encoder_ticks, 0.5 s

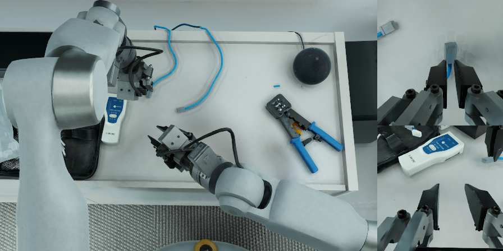R joints -34 59 -39 112 48 -34 23, 415 133 74, 53 63 -57, 76 -64 0, 31. L joints -45 -89 151 -66 19 -42 -29, 547 157 27, -7 -26 -96, 16 95 -27, 11. Camera 156 47 1091, 27 0 -96, 2 -100 0
1661,2719,1602,3320,2591,1656,2306,31,1533,1033,3766,1295,2268,1574,1717,11

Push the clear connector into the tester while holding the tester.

1661,2719,1602,3320,2591,1656,2306,29,1523,1068,3722,1279,2290,1573,1755,0
